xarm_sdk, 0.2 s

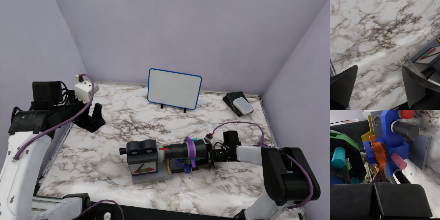R 229 -117 75, 1 94 -34, -1 -34 -94, 0. L 288 290 286, 73 -33 -60, -42 -91 -1, 82. Camera -77 5 810, 63 4 -78, 9 -100 3
right.set_servo_cartesian([229.4, -117.1, 75.5, -109.8, 0.5, -0.7])
right.set_gripper_position(0)
left.set_servo_cartesian([288.4, 290.1, 286.1, -178.8, -53.4, -25.7])
left.set_gripper_position(796)

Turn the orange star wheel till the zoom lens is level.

right.set_servo_cartesian([231.3, -126.6, 74.6, -110.1, 0.5, -0.7])
left.set_servo_cartesian([288.4, 290.1, 286.1, -179.0, -53.5, -25.6])
left.set_gripper_position(793)
